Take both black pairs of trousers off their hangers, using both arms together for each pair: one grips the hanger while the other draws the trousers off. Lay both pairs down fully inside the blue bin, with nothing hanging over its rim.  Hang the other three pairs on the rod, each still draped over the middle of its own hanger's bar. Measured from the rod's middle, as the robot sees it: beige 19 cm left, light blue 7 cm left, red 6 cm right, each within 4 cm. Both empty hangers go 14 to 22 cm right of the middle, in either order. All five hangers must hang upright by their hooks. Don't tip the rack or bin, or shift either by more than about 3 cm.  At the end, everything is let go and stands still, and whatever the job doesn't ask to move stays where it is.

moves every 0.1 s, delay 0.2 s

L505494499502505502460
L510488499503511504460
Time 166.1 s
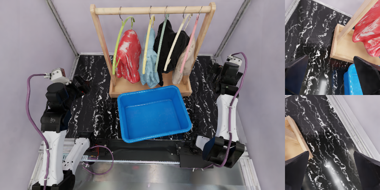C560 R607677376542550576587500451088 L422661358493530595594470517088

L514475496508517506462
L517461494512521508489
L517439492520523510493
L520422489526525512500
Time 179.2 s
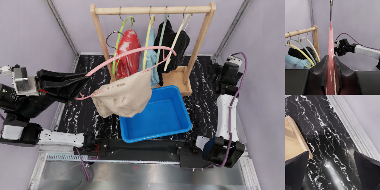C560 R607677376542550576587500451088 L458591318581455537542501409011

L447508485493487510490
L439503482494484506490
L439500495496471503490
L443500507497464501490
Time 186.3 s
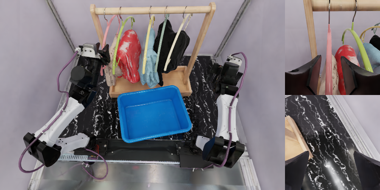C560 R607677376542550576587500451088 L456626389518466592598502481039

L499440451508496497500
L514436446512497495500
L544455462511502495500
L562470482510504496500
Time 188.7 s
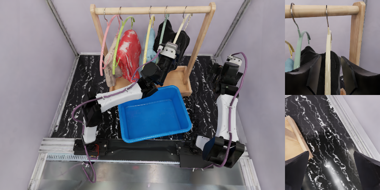C560 R607677376542550576587500451088 L537621388540454579590504457039

L500496499
L502503500
L502505501
L502504501
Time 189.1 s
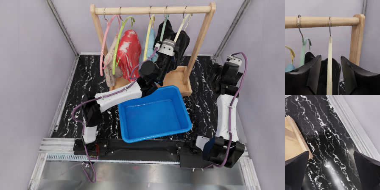C560 R607677376542550576587500451088 L536616388538451578590501457039

L502504501
L502503500
L501503500
L501502500
L501502500
L501502500
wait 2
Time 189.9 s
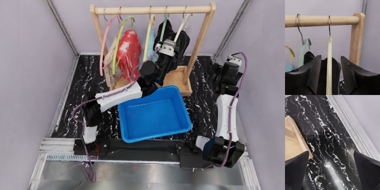C560 R607677376542550576587500451088 L536617388539451578590502457039

hold
hold
hold
L501503503501501499500
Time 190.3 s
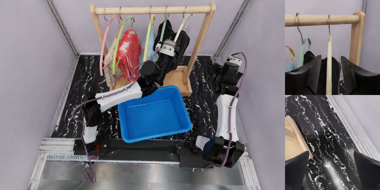C560 R607677376542550576587500451088 L536618388539452579590502457039

L502506507
L504512513501502498500
L504517519
L504520521
L503520519
L502517514501501498500
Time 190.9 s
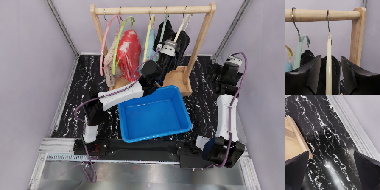C560 R607677376542550576587500451088 L538622393540453578590503456039

L502514510
L501512507
L500512506500500498500
L500511505
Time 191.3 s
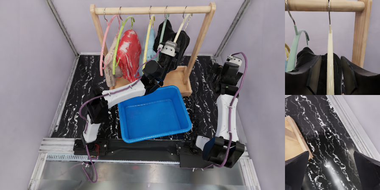C560 R607677376542550576587500451088 L539626396540452578590503456039

L499509504
L498508504500500499461
L498507503500500499461
L498507503500500499473
